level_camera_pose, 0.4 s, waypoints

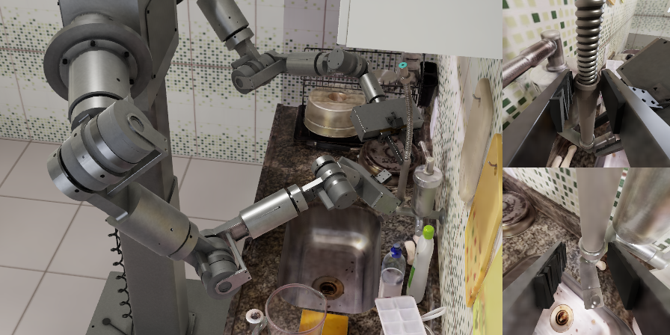R 363 1217 1391, 66 64 38, 50 0 -87, 37. L 382 1098 1403, 28 32 -91, -95 0 -30, 24. Base. Camera 1447, 0 63 78, 100 0 0
R591804598566564538550500413037 L596775601528532409405500470024 B500500500

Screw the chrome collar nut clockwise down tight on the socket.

R592804596552564556574500432035 L596774601528532410405501470000
